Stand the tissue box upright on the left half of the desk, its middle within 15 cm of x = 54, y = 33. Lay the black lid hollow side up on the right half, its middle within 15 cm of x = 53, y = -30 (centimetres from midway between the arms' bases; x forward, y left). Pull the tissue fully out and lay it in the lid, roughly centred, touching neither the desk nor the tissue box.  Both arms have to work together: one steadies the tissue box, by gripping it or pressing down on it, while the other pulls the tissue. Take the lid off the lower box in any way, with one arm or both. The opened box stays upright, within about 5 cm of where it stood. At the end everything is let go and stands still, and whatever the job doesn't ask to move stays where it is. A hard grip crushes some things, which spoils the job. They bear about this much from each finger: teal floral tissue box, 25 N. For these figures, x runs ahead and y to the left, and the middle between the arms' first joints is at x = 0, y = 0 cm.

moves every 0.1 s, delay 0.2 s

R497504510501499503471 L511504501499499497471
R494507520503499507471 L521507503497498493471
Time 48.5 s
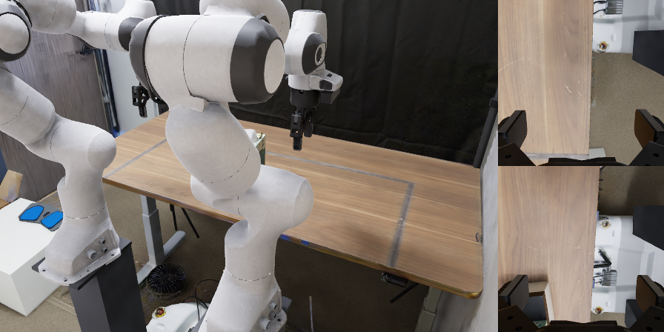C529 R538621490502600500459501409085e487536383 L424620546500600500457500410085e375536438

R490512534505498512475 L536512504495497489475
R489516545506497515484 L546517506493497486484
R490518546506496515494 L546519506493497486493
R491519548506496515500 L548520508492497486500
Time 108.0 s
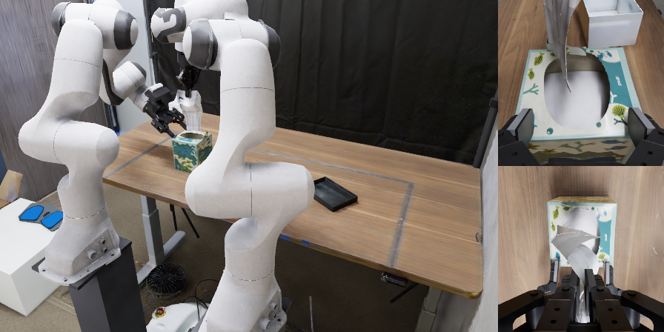C529 R449620590493600507459504409005e493551472 L437660595574557463455500411074e398549525

R546501477502491499495 L473450508
R545502475502491499495 L472452506498502501500
R544502475503491499495 L473455505497502501500
R531501480503493499495 L480467502497502502500
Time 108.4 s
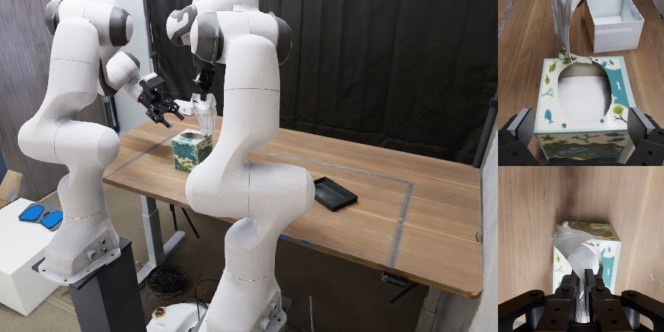C529 R464622585493600506467503406005e499545466 L431648600575557466457503410074e395547522

R532501481503493499495 L484474500497502502500
R533501481503492499495 L487479499497502502500
R539502480503491499495 L488480498497502502500
R531500484502494500495 L489483497497501502500
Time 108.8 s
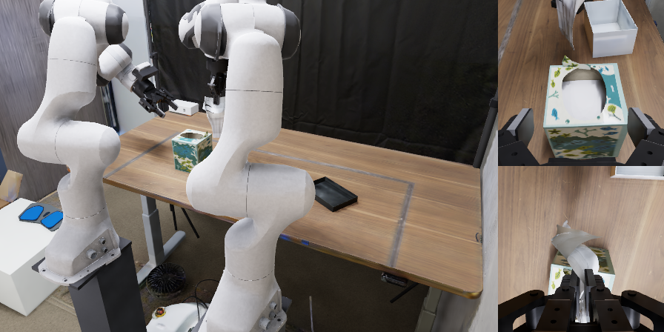C529 R474623580493600506473504404005e501541460 L426642602575557466457503410074e393546521

R534500484502494500495 L490486497497501502500
R536500484503493499495 L492488495497501502500
R541501483503491499495 L493489494497502502500
R532500486503494499495 L494490494497502502500
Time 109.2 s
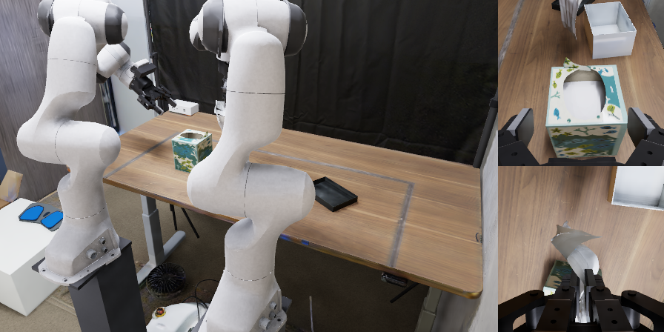C529 R485625575493600505481504402005e504538455 L425639603575557465457502410074e393546521

R534499485503494499495 L494490494497502502500
R536499485504493499495 L495491496
R541500483504491499495 L496494497
R533499487503494500495 L498496498
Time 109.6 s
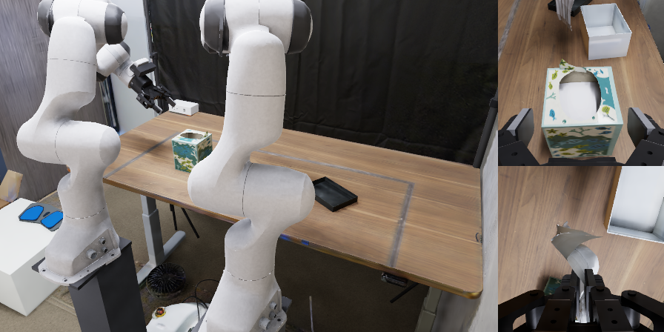C529 R496626571494600505487504401005e505536451 L424638602573557463455500411074e392546521

R535499486503494500495
R536499486503493499495
R540500485504491499495
R531499488503493499495 L501502500
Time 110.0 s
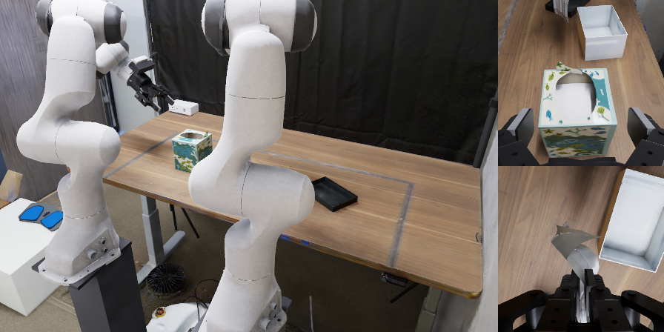C529 R505627567493600505493505400005e507534448 L423636602573557463455499411074e392545521

R533500488503493499495 L501502500
R535501487503493499495 L501502500
R540502485504492499495 L501502500
R532500489504494500495 L501502500
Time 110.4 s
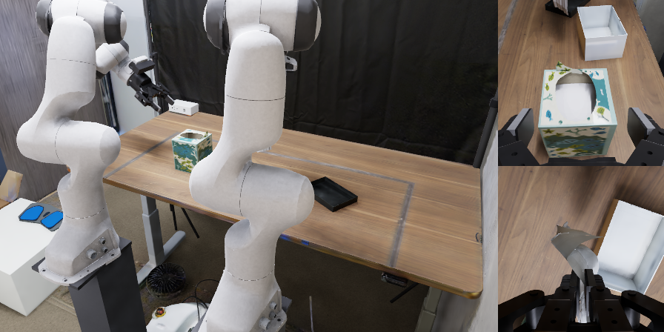C529 R516629563494600505500505400005e508533445 L423636602573557463455499411074e392545521

R534501488504494499495 L501502500
R535502488503493499495 L501502500
R539505486503491499495 L501502500
R530503490503493499495 L501502500
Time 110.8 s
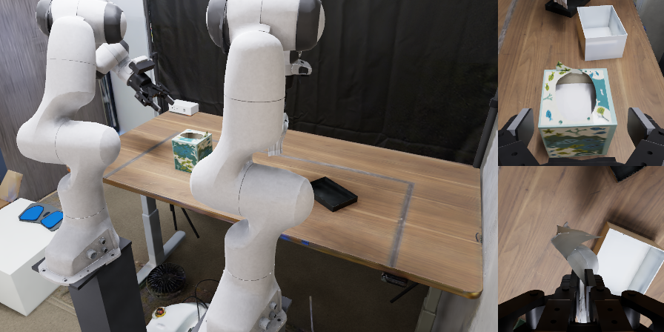C529 R526630559494600505507506400005e509533443 L423636602573557463455499411074e392545521

R532505490503493499495
R534507489504493499495
R538509488504492499495
R530506491503494499495
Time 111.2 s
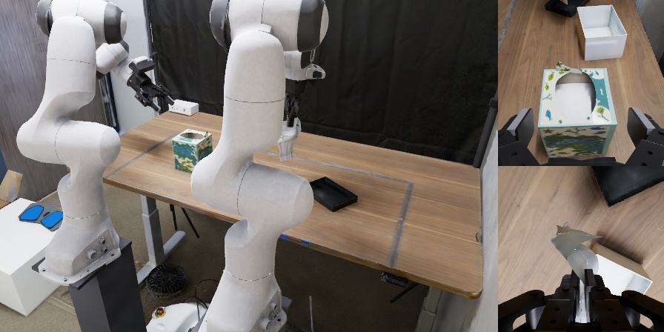C529 R536633554494600505514506401005e511532442 L423637601573557462455499411074e392545521

R532508490503494499495
R533510491503493499495
R537514490503492499495
R529512494503494499495
